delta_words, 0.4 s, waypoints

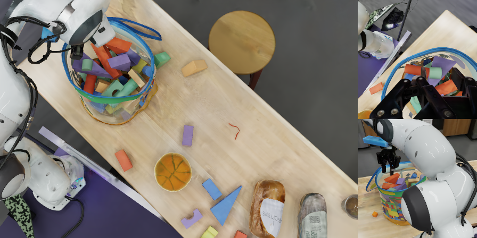R -331 1076 402, -42 89 -16, -3 17 99, 49. Camera 1436, -1 99 17, 100 1 0

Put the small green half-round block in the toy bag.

R up 2 cw 2 close 1
